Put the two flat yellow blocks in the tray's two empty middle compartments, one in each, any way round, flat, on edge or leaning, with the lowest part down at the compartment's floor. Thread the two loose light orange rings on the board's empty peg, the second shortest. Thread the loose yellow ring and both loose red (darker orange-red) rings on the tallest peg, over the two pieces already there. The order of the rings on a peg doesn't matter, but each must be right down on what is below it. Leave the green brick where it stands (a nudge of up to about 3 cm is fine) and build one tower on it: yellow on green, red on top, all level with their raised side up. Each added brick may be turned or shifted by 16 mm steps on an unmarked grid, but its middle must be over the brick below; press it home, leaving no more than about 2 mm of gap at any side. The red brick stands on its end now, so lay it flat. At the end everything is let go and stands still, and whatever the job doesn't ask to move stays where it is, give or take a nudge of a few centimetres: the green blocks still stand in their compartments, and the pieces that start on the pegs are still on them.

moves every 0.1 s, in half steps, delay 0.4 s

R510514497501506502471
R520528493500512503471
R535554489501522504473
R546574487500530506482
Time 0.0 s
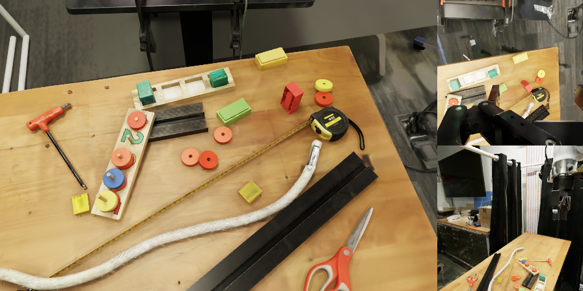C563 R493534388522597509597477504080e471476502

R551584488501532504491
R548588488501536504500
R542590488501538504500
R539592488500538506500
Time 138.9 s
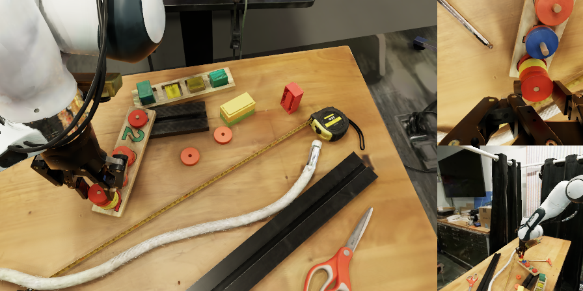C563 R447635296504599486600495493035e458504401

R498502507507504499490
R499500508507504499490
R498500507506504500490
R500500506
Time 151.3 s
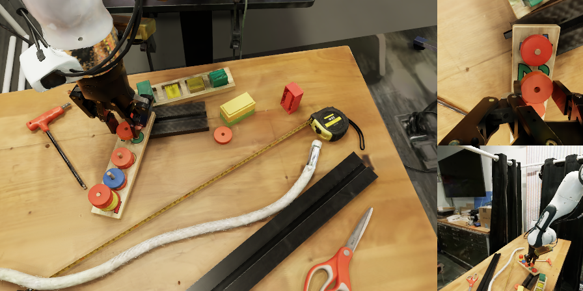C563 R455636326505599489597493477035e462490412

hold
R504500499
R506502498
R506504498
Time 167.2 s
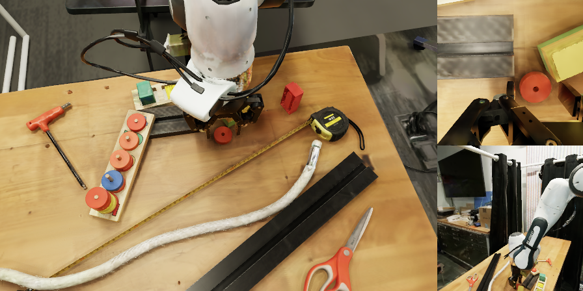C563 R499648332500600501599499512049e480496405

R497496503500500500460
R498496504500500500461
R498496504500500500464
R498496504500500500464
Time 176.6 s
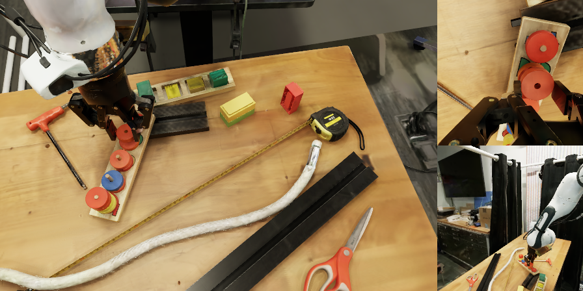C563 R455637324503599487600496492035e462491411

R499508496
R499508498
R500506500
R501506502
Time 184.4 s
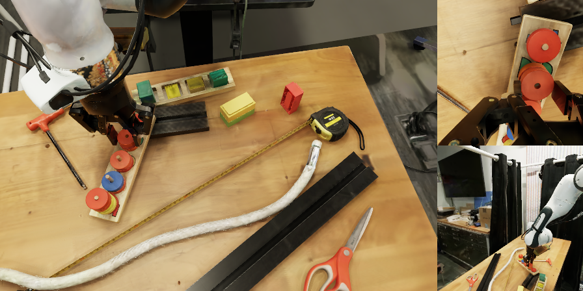C563 R455639323504600494600495492035e463493409

R496522493507502502490
R498518494507502502490
R498516494507502502490
R498514494
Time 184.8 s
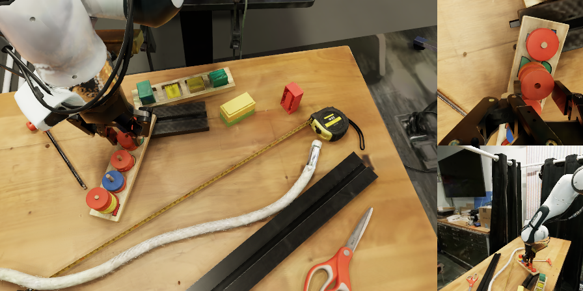C563 R455638323506600503600494492035e463495407

R498512494
R499506496
hold
hold
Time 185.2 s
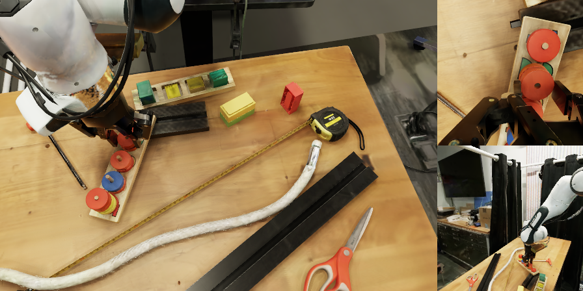C563 R455640323506600506600495492035e463496406

hold
hold
R500500503499500498514
R500500503499500498514
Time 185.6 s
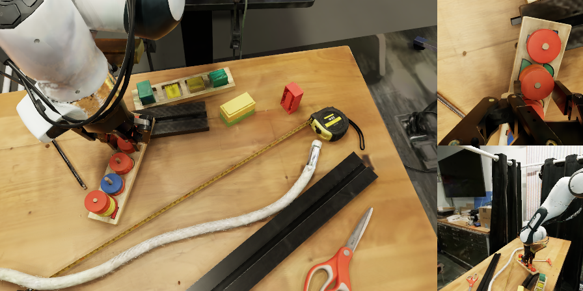C563 R455641322505600507600495491035e463497405

R500500503499500498514
R500500503499500498510
hold
hold
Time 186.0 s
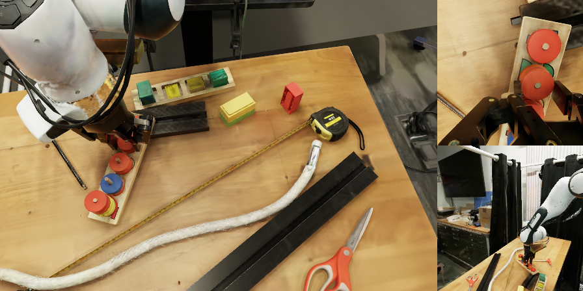C563 R455641322505600507600495491037e463497405

hold
hold
hold
hold
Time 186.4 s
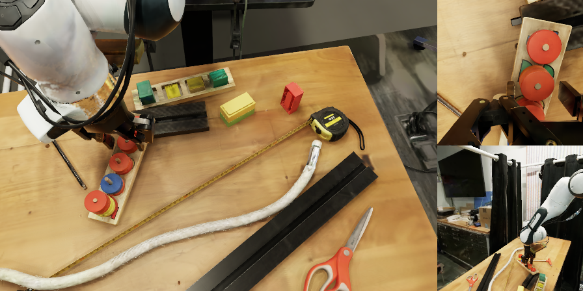C563 R455641322505600507600495491049e463498405

R504498499
R504498499
R504480499498496501500
R504464499500494503500
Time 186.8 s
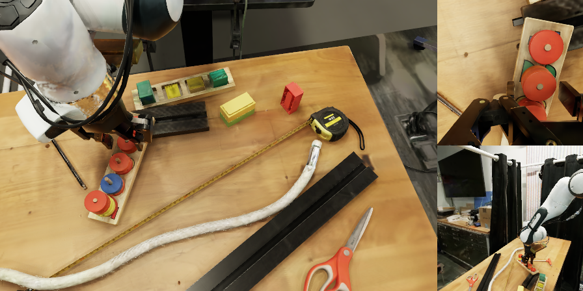C563 R454641322505600507599495491049e462497405

R514446504504478507500
R523432512506464513500
R541432526513454518500
R551436535515450521500
R558446540514448522506
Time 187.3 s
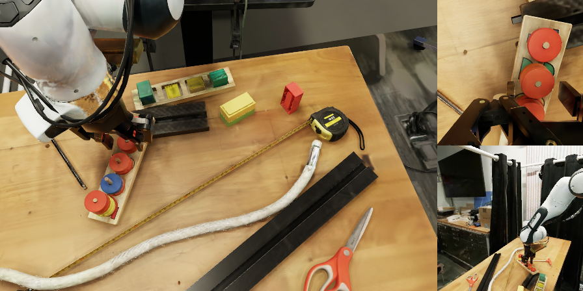C563 R455639321505600505600496493049e464496406

R555454543515448524506
R552460542515448524500
R549464542515448524500
R548466541514448525500
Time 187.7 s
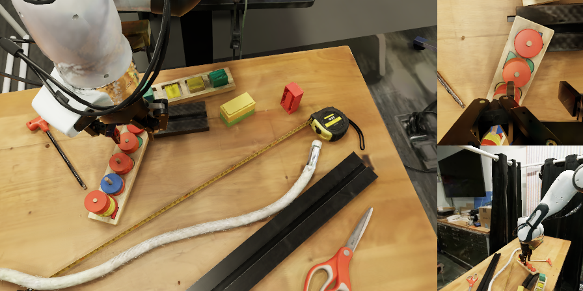C563 R461632322497600508599502513050e467493409

R547466539514448525500
R548468538514448525500
R550468537514448525500
R551470535512448526500
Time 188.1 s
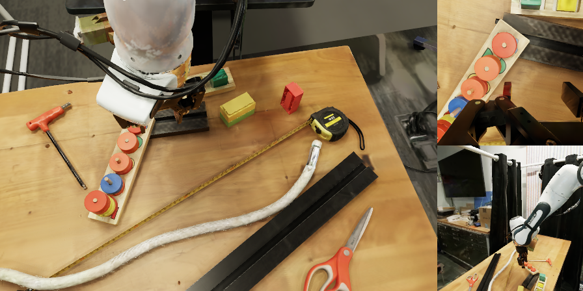C563 R472628326485598511592510539055e474489412

R553470534512450526500
R551472532511450525500
R550472531511450525500
R549474529511448525500
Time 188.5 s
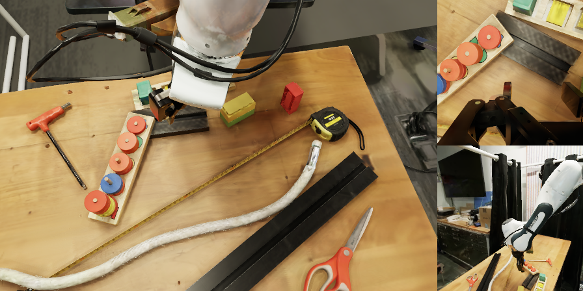C563 R483626332471595510575516565055e481487414

R550474528511448528500
R550476525511448528500
R552476524509450526500
R551478522509450526500
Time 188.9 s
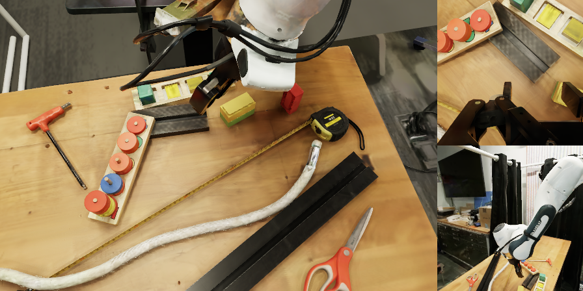C563 R493625336461592506557518580055e486486416

R551480520509450526500
R551482520509448526500
R554484517508448528500
R555488516506448526500
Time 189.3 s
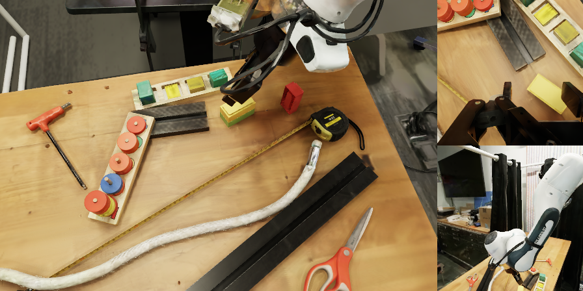C563 R503624340452588499532518593055e491486418

R557492514506450526500
R556498513506450526500
R556502510508450528500
R557506509508450528500
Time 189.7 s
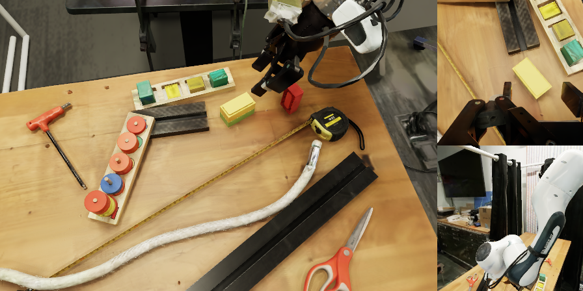C563 R513623345445583489504515599055e496486420

R558510506506450526500
R557512502505452525500
R554514499504454526500
R547518497503466521500
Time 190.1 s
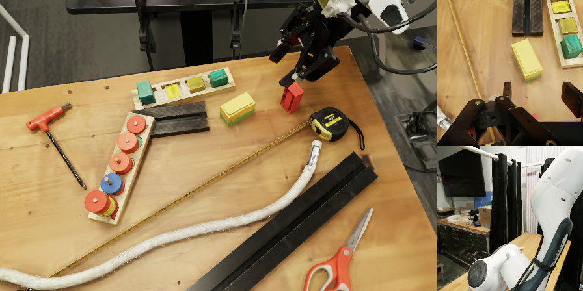C563 R523624349442578478477510597055e501487422

R543522492499478517500
R531514484498488513500
R523516478495494510500
R518518474494496508500
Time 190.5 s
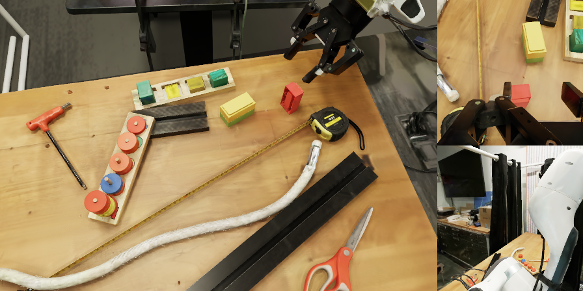C563 R533627354442574466451502587055e506489422

R515518474494498508500
R515516474494500508500
R512514474492500506500
R509512474492500506500
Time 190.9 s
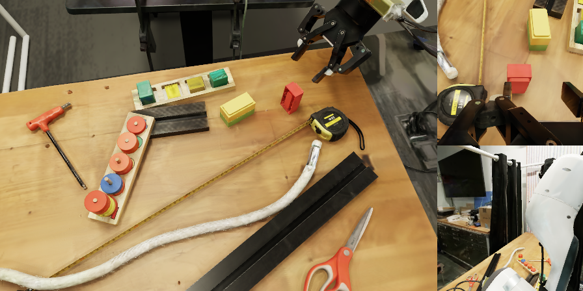C563 R537631355442573465447499585055e509492421

R504512473492500506500
R504514473491500505500
R502512472491500505500
R502506472491502505500
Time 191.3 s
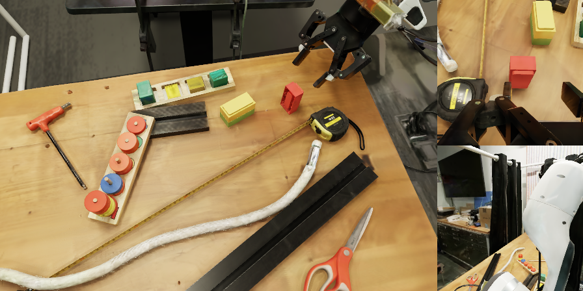C563 R538634355442573465447498585055e511494419

R504502473490502503500
R502498472490502503500
R502496472490502503500
R501496473490502503500
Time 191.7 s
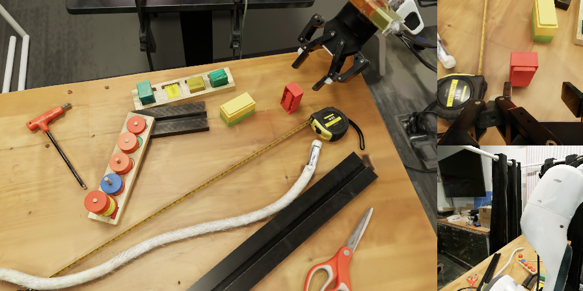C563 R538636355442573465446497584055e511496418

R502498477490502503500
R502500487493502504500
R502500496
hold
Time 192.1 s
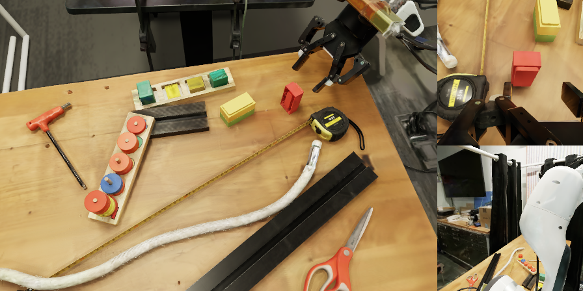C563 R538637353441573464446498584055e512497417

hold
hold
hold
hold
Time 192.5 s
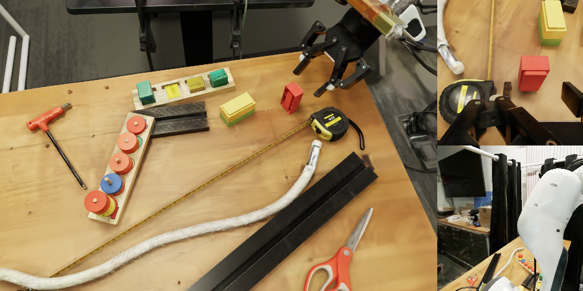C563 R539637352440571462447500585055e513498417

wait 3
R490506495
R484514490502502499500
R481516490
R481522490
R485524492
R488526492
R494526492
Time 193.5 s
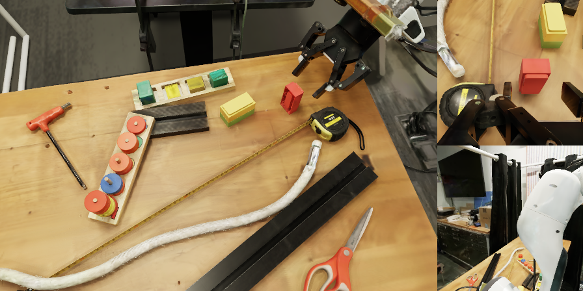C563 R537637351439570462447500585055e513498417

R495528494
R496528493502500493500
R496528493502500493500
R500524494502500493500
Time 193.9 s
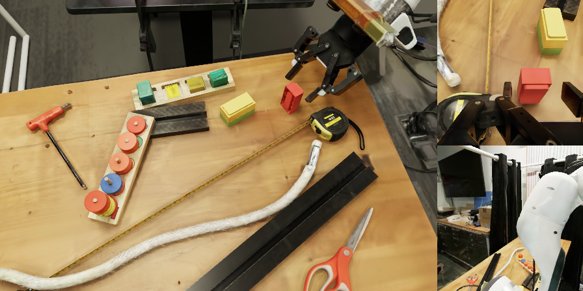C563 R534638349438569462448499585055e513499416

R505522496502500493500
R507518496502500493500
R509516498502500493500
R509516498502500493500
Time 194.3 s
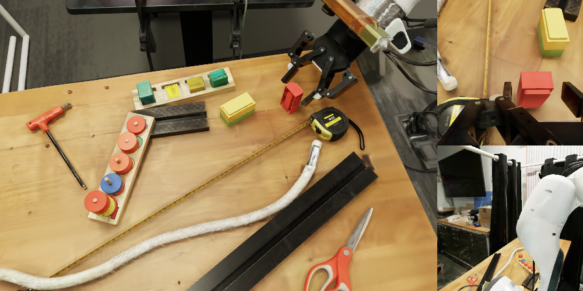C563 R532640348438569463448499585055e513500415

R509516498502500493500
R506514498
R503510497
R502506499
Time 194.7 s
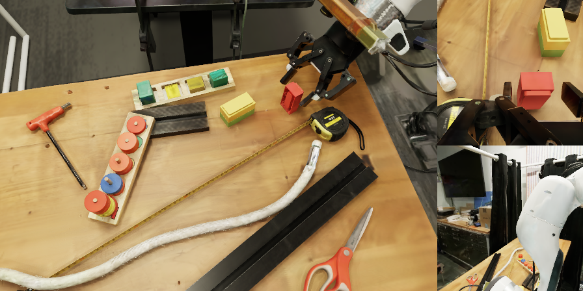C563 R532640348438569463448499585055e513500415

hold
R501500502500500500460
R501498502500500500460
R501498502500500500460
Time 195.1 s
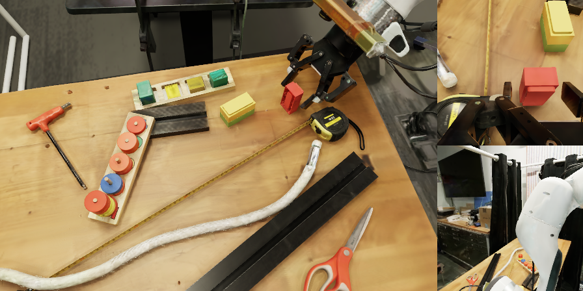C563 R533642348440571463448500585055e513501414

R501498502500500500460
R501498502500500500464
R501498502500500500468
R501498502500500500468
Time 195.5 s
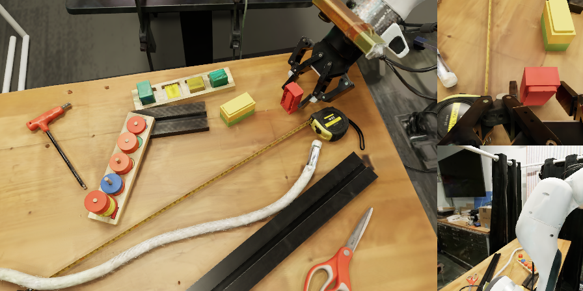C563 R533642348440571463448500585035e513501414

R501498502500500500468
hold
hold
hold
